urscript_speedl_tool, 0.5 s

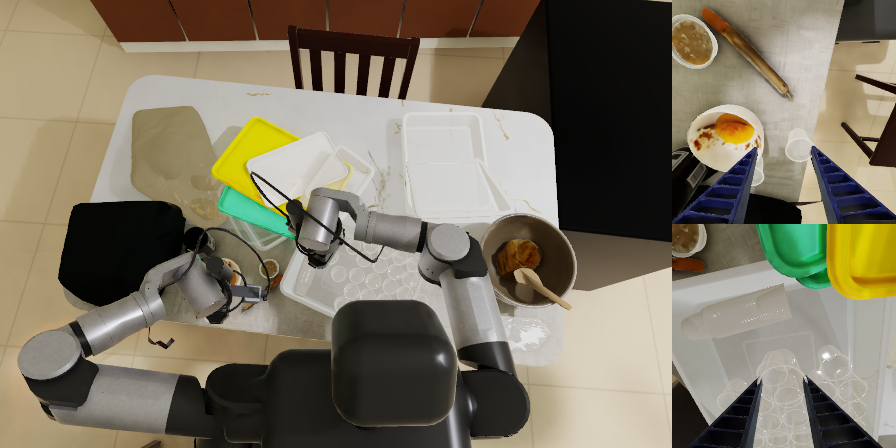R -15 1098 283, 0 100 -1, 54 1 84, 41. L -289 1095 158, 1 100 1, 1 1 -100, 55. Camera 1204, 0 95 32, 100 0 0

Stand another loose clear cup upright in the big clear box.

speedl(in_tool([0.020, -0.013, 0.024, 0.00, 0.00, -0.01]), a=5) # right
rq_move(156) # right
speedl(in_tool([-0.087, 0.036, 0.041, 0.01, 0.00, -0.17]), a=5) # left
rq_move(117) # left
